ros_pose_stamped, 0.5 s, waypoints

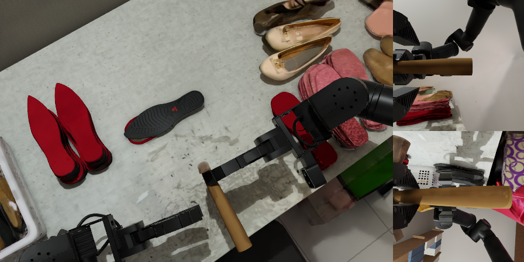R 305 -76 201, 4 99 -11, -11 12 99, 23. L 257 -18 192, -15 -98 9, 11 -11 -99, 68. Camera 211 13 958, 25 -14 -96, -49 -87 0
right_pose: {position: {x: 0.3055, y: -0.0758, z: 0.2014}, orientation: {x: -0.027, y: 0.746, z: 0.664, w: 0.049}}
right_gripper: {position: 0.0227}
left_pose: {position: {x: 0.2572, y: -0.0182, z: 0.1920}, orientation: {x: -0.094, y: -0.666, z: 0.740, w: 0.009}}
left_gripper: {position: 0.0677}

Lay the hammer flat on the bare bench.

right_pose: {position: {x: 0.3055, y: -0.0757, z: 0.2015}, orientation: {x: -0.027, y: 0.746, z: 0.664, w: 0.050}}
right_gripper: {position: 0.0000}
left_pose: {position: {x: 0.2500, y: -0.0524, z: 0.1955}, orientation: {x: -0.090, y: -0.665, z: 0.741, w: 0.006}}
left_gripper: {position: 0.0672}
